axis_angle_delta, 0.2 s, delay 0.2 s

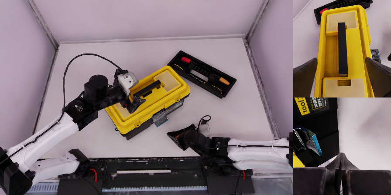R 138 -79 59, 68 48 -55, -45 -33 -83, 0. L 245 55 253, 55 -78 -30, -83 -53 -16, 89. Camera -199 -9 956, 51 3 -86, -1 -100 -4

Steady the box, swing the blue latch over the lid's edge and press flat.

right position: 0.0 0.0 0.0
left position: 1.4 -1.9 2.1; rotation: -0.96 0.27 -0.04 8.5; gripper: 8.8
